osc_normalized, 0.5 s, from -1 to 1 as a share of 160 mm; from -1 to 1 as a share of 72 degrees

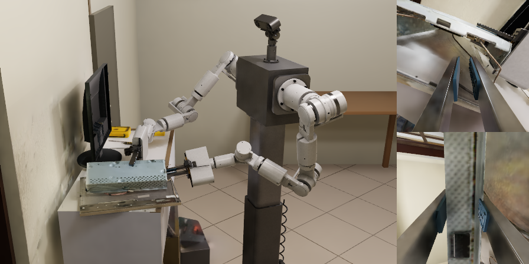R 616 37 79, 43 87 -25, -4 -26 -96, 30. L 482 73 46, 97 -18 -16, -5 -81 58, 12. Base. Camera 906 1735 849, -30 -89 -34, -95 32 0

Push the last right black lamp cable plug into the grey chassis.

[0.000, 0.000, 0.000, 0.000, 0.000, 0.000, 1.00, 0.113, -0.041, -0.014, 0.486, -0.095, -0.231, 0.72, 0.000, 0.001, -0.001]
